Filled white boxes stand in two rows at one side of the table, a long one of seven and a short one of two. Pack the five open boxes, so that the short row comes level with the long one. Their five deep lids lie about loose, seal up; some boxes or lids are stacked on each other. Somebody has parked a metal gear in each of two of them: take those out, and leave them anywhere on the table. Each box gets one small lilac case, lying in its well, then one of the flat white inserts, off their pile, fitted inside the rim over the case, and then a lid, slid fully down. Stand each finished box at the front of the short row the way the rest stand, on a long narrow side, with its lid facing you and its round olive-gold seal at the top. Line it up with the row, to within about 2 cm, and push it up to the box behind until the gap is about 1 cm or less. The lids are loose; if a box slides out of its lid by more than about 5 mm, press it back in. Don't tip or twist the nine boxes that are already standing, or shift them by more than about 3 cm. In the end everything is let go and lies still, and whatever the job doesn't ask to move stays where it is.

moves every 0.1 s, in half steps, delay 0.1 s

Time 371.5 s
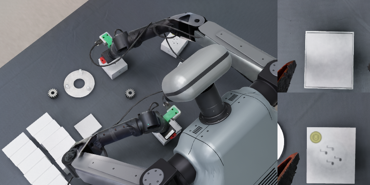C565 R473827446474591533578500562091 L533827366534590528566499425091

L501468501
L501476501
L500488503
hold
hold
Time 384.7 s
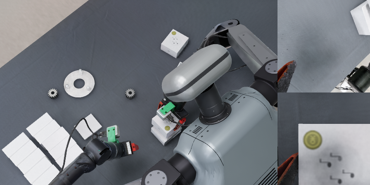C565 R531827368468587463435508576088 L492817336532590529592463514091

R499504484
R500502486
R500500489
R500500489
R502500487
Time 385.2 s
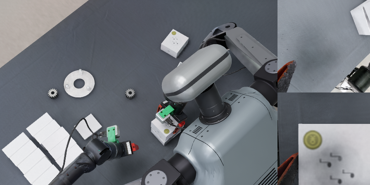C565 R530828366468587462435509576088 L492817336532590529592463514091

R502498487
R502498487
R502500487
R502500487
R503498489
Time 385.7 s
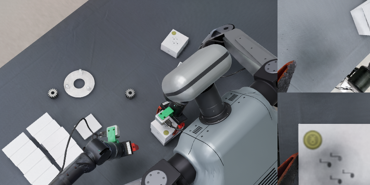C565 R530828364468587463435508576088 L492817336532590529592463514091

R502500493
R501502496
R503504497
R503504497
R503506497
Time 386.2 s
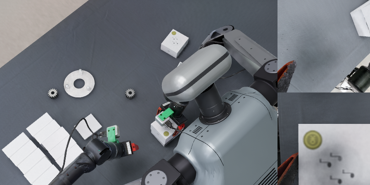C565 R530829363468587463435508576088 L492817336532590529592463514091

R504506499
R503506500
R503506500
R501506499
R501506499
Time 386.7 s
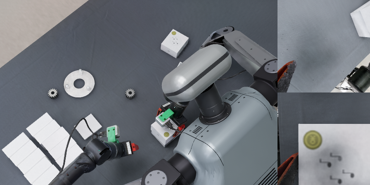C565 R530830363468587463435508575088 L492817336532590529592463514091

R501506499
R501506499
R501506499
R501504499
hold
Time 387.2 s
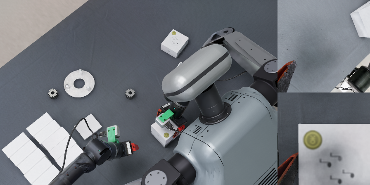C565 R530831363468587463435508575088 L492817336532590529592463514091

hold
hold
hold
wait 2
R500506500506502503490
R500512500508502506490
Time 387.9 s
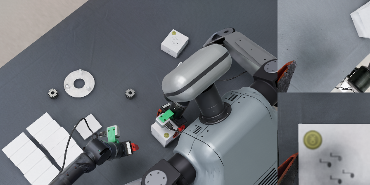C565 R530832363467587464435507576088 L492817336532590529592463514091

R503514497511500506490
R504512493510500504490
R504506490506500503490
R503506489
R502506493
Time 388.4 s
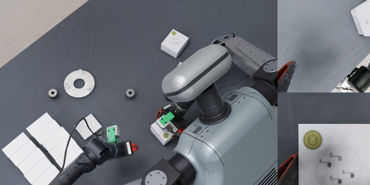C565 R530835364464588470436500577088 L492817336532590529592463514091

R501508496
R500510497
R500510497
R499508499501500499490
R500506500
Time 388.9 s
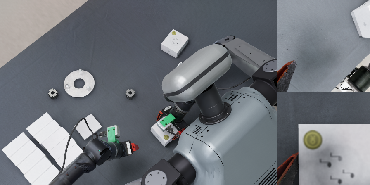C565 R531837363464588470436500577088 L492817336532590529592463514091

R499504499
R499504499
R499506499
R499506499
R500506500501500499490
